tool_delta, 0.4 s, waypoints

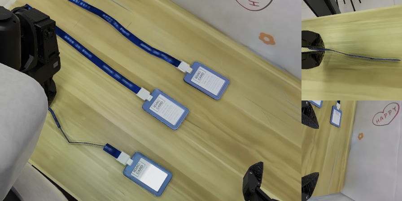R 260 731 89, 29 61 74, 93 0 -37, 92. L -270 920 278, -12 91 -41, 57 40 72, 2. Camera 946, 0 95 30, 100 0 0

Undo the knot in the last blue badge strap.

L516511500500499498498
